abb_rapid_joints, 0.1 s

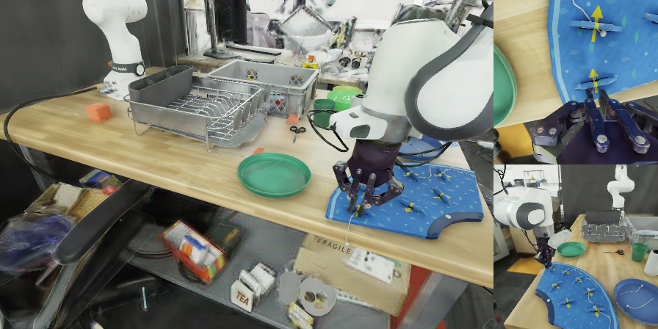R joints -7 27 18 -138 -14 162 -94, 466 120 31, -2 4 -100, -91 -43 0, 16. Camera 179 524 414, 75 -38 -54, -44 -90 2
MoveAbsJ [-7.3,27.5,17.8,-137.6,-14.3,162.3,-93.6], vmax, fine, tool0;
g_MoveTo 16.0;

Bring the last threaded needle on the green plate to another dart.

MoveAbsJ [-7.8,25.3,16.7,-138.0,-16.6,160.7,-97.7], vmax, fine, tool0;
g_MoveTo 15.8;
